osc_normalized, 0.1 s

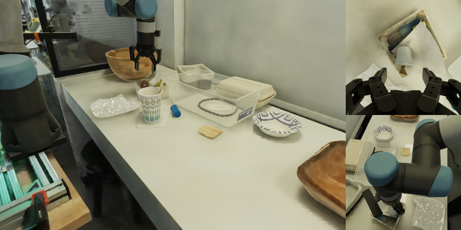R 492 119 141, -5 7 -100, 61 -79 -9, 63. Camera -58 -685 406, 59 67 -46, 74 -67 -2

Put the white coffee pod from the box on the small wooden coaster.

[-0.002, 0.003, -0.007, 0.000, 0.000, 0.000, -0.48]
